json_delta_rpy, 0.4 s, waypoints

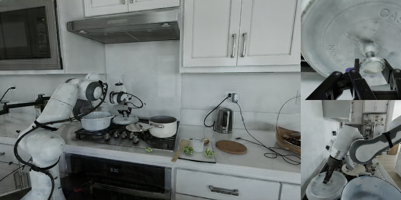R 638 509 89, 29 31 -91, -72 69 0, 37. Camera 52 -815 476, 54 83 -16, 84 -55 -1

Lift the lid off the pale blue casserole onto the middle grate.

{"arm": {"position": {"x": -0.5, "y": -0.8, "z": -2.1}, "rotation": {"roll": -0.4, "pitch": 0.3, "yaw": 0.4}, "grip": 0.81}}
